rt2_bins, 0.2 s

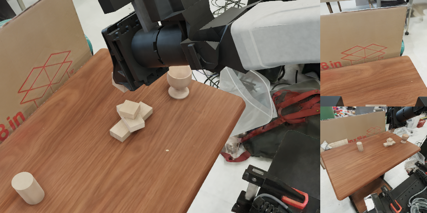R 600 -108 117, 84 -15 -53, -17 -98 0, 27. Camera 288 292 572, 36 -59 -72, -85 -52 0

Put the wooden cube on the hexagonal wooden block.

0 128 128 129 127 125 128 189
